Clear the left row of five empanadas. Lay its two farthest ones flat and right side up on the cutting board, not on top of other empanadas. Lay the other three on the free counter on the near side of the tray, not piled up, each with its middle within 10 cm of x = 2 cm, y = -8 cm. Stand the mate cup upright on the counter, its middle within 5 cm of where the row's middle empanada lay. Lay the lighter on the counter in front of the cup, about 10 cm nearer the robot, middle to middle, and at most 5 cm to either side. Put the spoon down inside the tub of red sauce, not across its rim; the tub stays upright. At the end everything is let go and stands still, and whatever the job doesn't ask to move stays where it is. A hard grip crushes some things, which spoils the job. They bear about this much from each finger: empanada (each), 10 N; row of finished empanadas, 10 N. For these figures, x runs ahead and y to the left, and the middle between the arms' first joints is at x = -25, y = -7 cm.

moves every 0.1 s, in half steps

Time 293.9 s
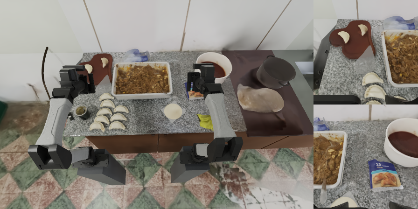C560 R560693388495566575600502505073 L410692384499563578600498503073

L503520511496518504500
L506542522492536509500
L517572538485560516500
L518598548479576519500
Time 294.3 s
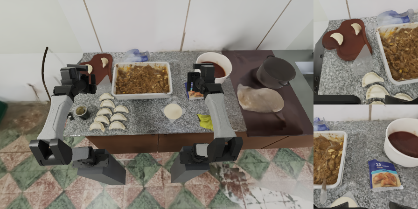C560 R560693388495566575600502505073 L411697388508566574599503486073

L523608549478588523500
L524602550481594523500
L526590552485596522495
L526586549485598522495
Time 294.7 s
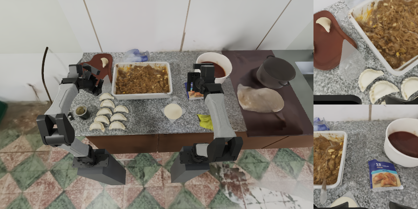C560 R560693388495566575600502505073 L414714397529577558583510446070

L522594540482598522494
L522602532477598522500
L523602522475594521500
L520598516475590521500
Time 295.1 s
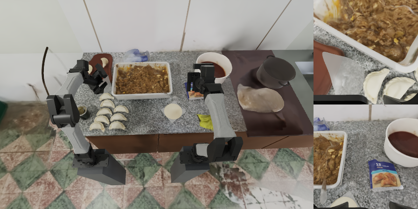C560 R560693388495566575600502505073 L414726407539584538555512417066

L524582504476578516500
L524568495479566513500
L516544483483544506500
L509528476486526503500
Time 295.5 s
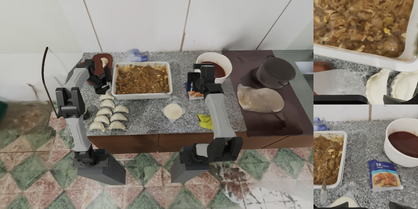C560 R560693388495566575600502505073 L417736411541589519523510403066

L506518476489514500500
L505516480490508499500
L507516484490506499500
L505516486490504499500
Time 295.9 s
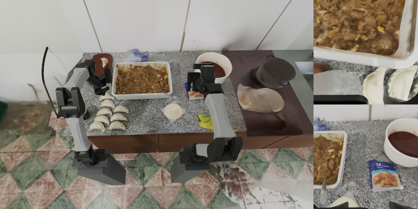C560 R560693388495566575600502505073 L417736409541590515519508402066

L505516489491502497500
L505514491493500499500
L505508494
L506502497
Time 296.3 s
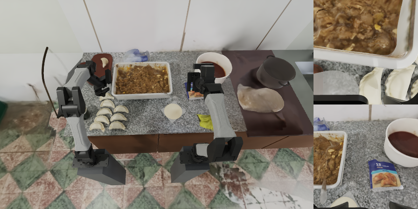C560 R560693388495566575600502505073 L417738408541590512518505402066

hold
hold
hold
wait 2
L501506501502498489500
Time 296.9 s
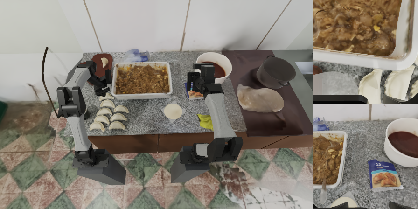C560 R560693388495566575600502505073 L417738408542590512518505402066

L504512501505498480500
L504516501506498473500
L501518501506498470500
L499512507509496470500
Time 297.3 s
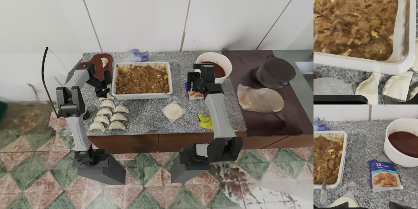C560 R560693388495566575600502505073 L420740407551585512519502402066

L498514511511498477500
L499518507508500486500
L499514507507502493500
L496510504506502497500
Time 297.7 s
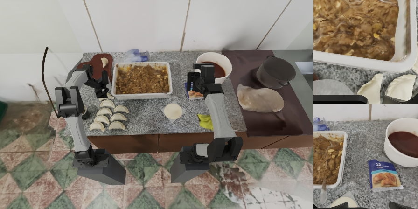C560 R560693388495566575600502505073 L421742408559580515521503402066

L493510504
L492512500
L493510499
L490512499500500500495
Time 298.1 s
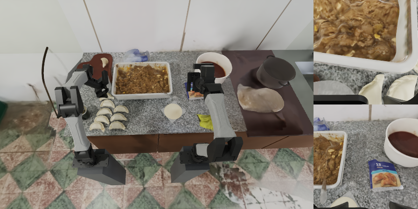C560 R560693388495566575600502505073 L421742408559579516520504402066

L492510500500500500495
L492506503500498500495
L493502504500498500495
L494502503500498500495
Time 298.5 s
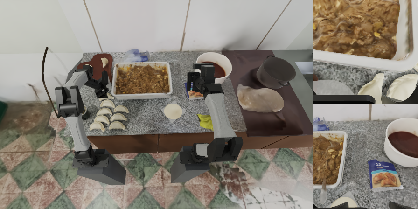C560 R560693388495566575600502505073 L420743408559579515520504402056

L494500503500498500495
L494498503501498499495
L494498503501498499495
L494498503501500501495
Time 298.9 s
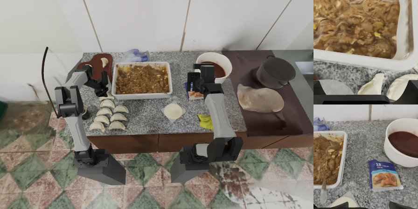C560 R560693388495566575600502505073 L420743408560579515520504402046

L494500503501500501519
L497500503501500501519
L497500503501500501510
hold
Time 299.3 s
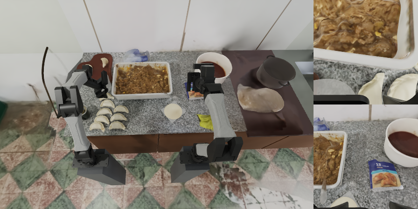C560 R560693388495566575600502505073 L420743409560579516521504402065

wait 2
L497506500
L497512500
L499518499
L500524497
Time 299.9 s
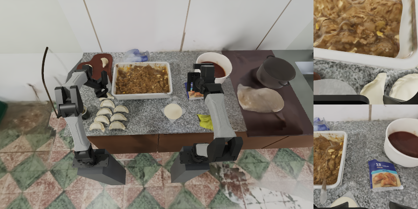C560 R560693388495566575600502505073 L420743409560579517520506402065

L500528494
L500530494
L500526494
L500520497
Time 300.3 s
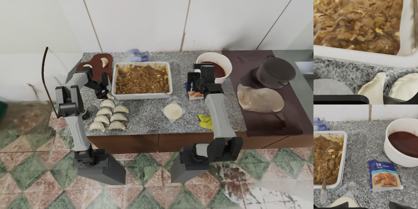C560 R560693388495566575600502505073 L420746409560579516520504402065

L501512501
L500508503
L501508501
L500508500
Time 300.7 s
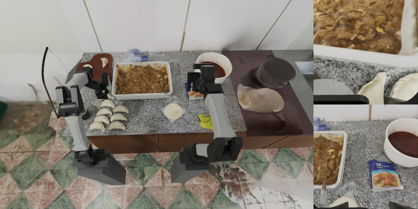C560 R560693388495566575600502505073 L420747409560579516520505402065

L501506499
L501506499
L501504499
hold
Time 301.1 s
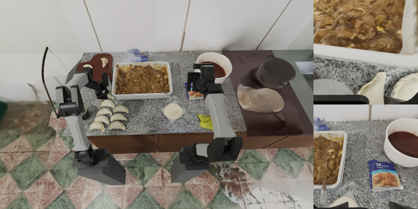C560 R560693388495566575600502505073 L420747409560579516520505402065

L501500499499500501495
L501500499499500501495
L499500499499500501495
L499500499500500500495
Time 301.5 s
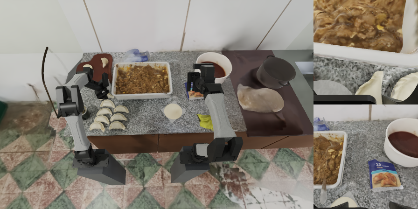C560 R560693388495566575600502505073 L419748409559579516521505402058

L500498500500500500495
L501498499499500499495
L501498499499500499495
L501498499499500499495
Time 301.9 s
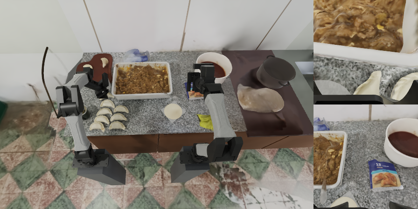C560 R560693388495566575600502505073 L419748409559579516521505402052

L501498499500500500495
L501496501500500500495
L500496500500500500495
L500478500500500500495
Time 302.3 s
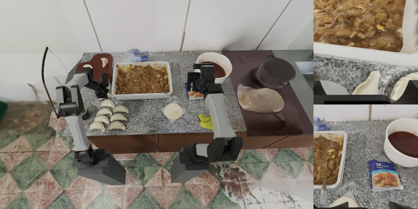C560 R560693388495566575600502505073 L419748409559579516521505402045

L500456500500500500495
L501442501500500500495
L500430503503500500495
L501442501503500500508
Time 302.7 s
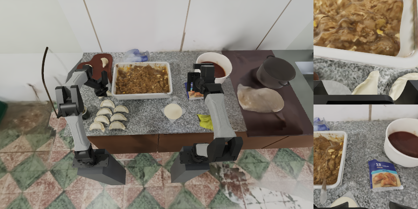C560 R560693388495566575600502505073 L419744409559579515521503402042

L500456497
L501464499
L501466501
L500466506508500500500
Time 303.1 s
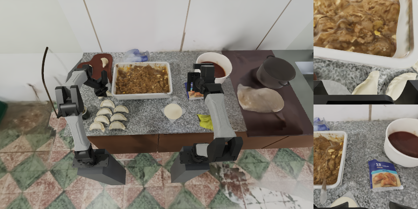C560 R560693388495566575600502505073 L420743408559580513521501402042

L500466508508500500500
L500466508508500500500
L502470507508500500500
L500480506
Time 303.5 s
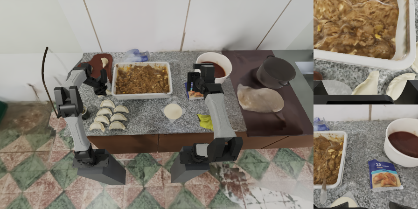C560 R560693388495566575600502505073 L419739409559579515521504402042

L501494501
L501506499
L501508499
L501508499
L501508499
L501508499
L501508499
L501508499
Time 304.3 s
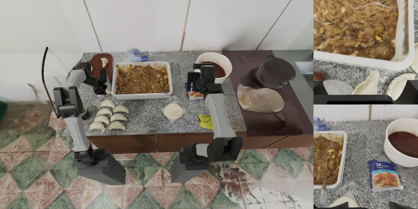C560 R560693388495566575600502505073 L419737409559579517521506402042

L503508497
L503508497
L503508497
L500506497
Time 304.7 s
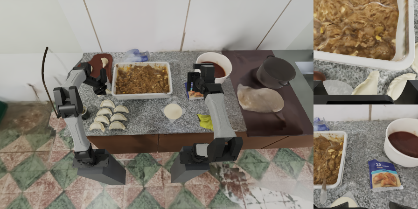C560 R560693388495566575600502505073 L419738409559579517521506402042

L500506497
L501506499
L501506499
L500504500
L500504500
L490482513499492499500
L480460528500482497500
L461454573504466493500
L440452614508450488500
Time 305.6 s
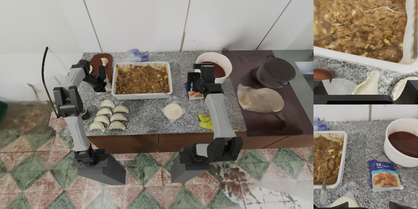C560 R560693388495566575600502505073 L417734415559578523529506405042

L438466642508428483500
L445478649509414478500
L461480655508406477500
L466472671511404477500
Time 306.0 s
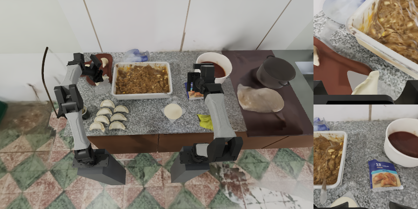C560 R560693388495566575600502505073 L409733437552571547565503424042

L466470676516404480500
L470476664518408481500
L481506611511430486500
L488532571505452491500
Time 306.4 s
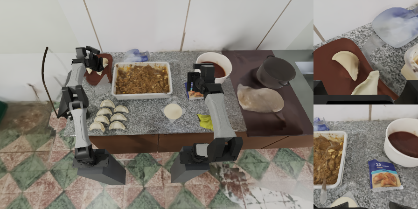C560 R560693388495566575600502505073 L405733459535564568589500454042

L490544534501470496500
L489542520503482500500
L489530514504488501500
L492516514504492504500
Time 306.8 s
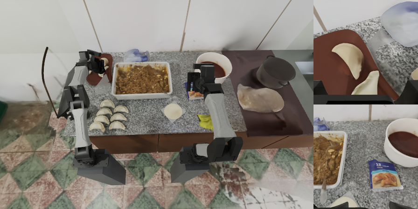C560 R560693388495566575600502505073 L405742460532565569592496461043

L493496516507494504500
L493496513506494505500
L493498510504496504500
L495498509503496506500
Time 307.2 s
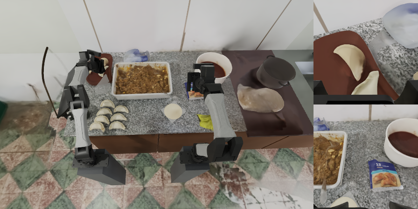C560 R560693388495566575600502505073 L405742461531564571593497462043

L495498509503496506500
L495498509504496504500
L496498507504496504518
L497500506503498503518
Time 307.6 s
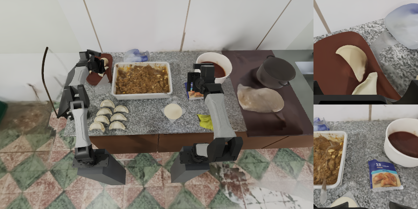C560 R560693388495566575600502505073 L404742462529563572593499464049

L501498501501500501511
L503496500
L503498497
L503498497
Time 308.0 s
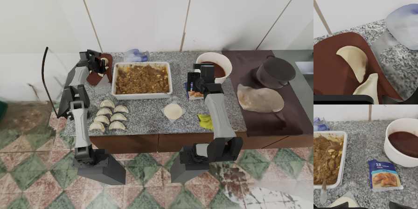C560 R560693388495566575600502505073 L404742462528563573593500464061

hold
L500496497
L500496497
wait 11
L500496500
L500496500
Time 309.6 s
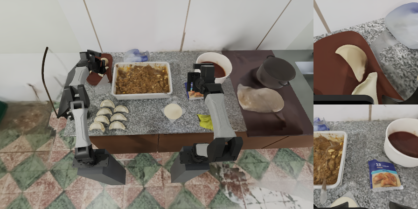C560 R560693388495566575600502505073 L404742462529563572593499464061

L500496500
L500494503
L500492503
L499490504
L499490504
L499468504
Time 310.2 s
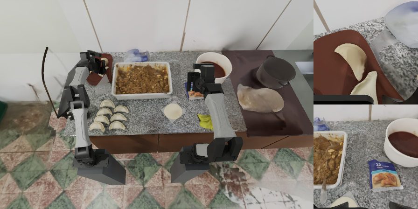C560 R560693388495566575600502505073 L404743461529564572593499464061

L499444504501500501500
L500416500504502501500
L503406494506504503500
L515446446492526509500
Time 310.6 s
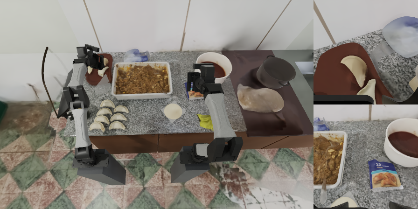C560 R560693388495566575600502505073 L404731463529561574593501463061

L525476403482548516500
L537508367478566520500
L542534347477574522500
L543550343479576522500
